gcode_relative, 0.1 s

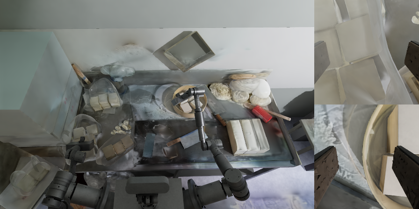R 695 -222 144, 32 18 -93, 48 -88 -1, 55. L 365 454 148, 54 2 -84, 2 -100 -1, 78. Camera -99 -24 1400, 52 -2 -85, -2 -100 1

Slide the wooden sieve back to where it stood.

T1 G91 G1 X0.2 Y0.4 Z-5.2 A0.0 B0.0 C0.0 S29.9
